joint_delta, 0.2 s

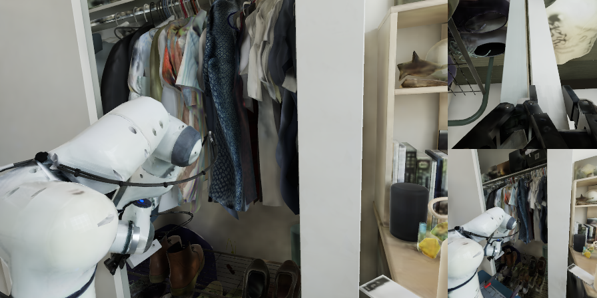R joints 4 63 30 -118 -33 187 -44, 396 459 -118, -4 52 -85, -100 -6 1, 34. Camera -150 -413 481, 83 53 -17, 53 -85 -7

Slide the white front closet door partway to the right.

R432497507462470508471466
